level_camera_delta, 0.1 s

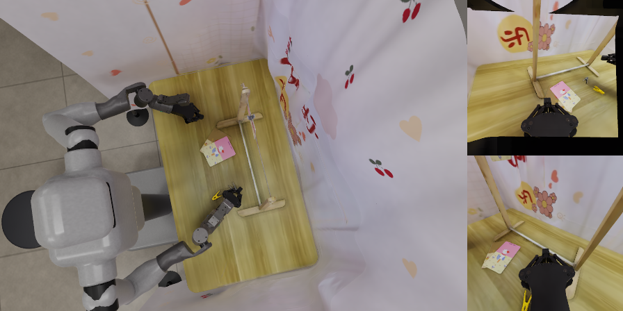R 29 1293 22, 62 32 72, 76 -4 -64, 0. L -135 1302 330, 86 48 -18, -11 -17 -98, 0. Camera 1446, 0 99 12, 100 0 0

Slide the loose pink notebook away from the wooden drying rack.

R495510511498498501500 L505509496501497501500
